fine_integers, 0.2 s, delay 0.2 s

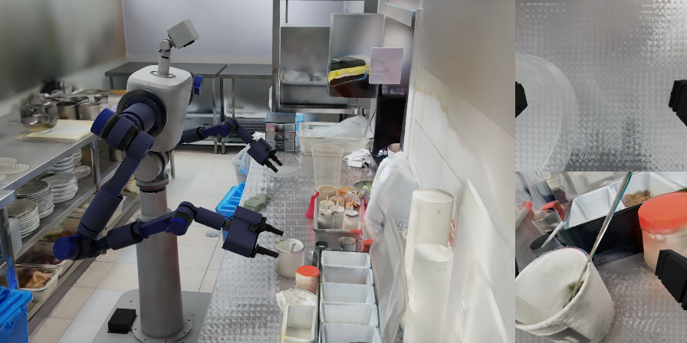R 454 -425 123, 94 1 -34, -10 -94 -31, 82. L 400 431 60, 74 -15 -65, -18 -98 2, 82. Camera 539 -1776 843, -10 93 -34, 99 10 0
45446,-42506,12341,-23896,3932,-16685,8163,40042,43138,5962,27680,-2447,12617,8195

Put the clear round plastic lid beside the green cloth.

45447,-42505,12352,-23886,3950,-16687,8163,40257,45424,4990,28508,-3223,10965,8196
